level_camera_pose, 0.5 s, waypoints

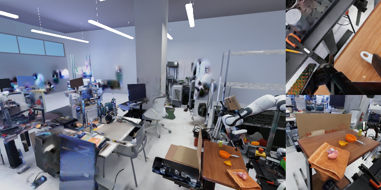R 945 804 1147, 18 81 -56, -98 7 -21, 66. Camera 888, 0 22 98, 100 0 0
R736701537518581444402507479066

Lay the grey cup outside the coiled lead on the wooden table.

R764698534542549424413500451066
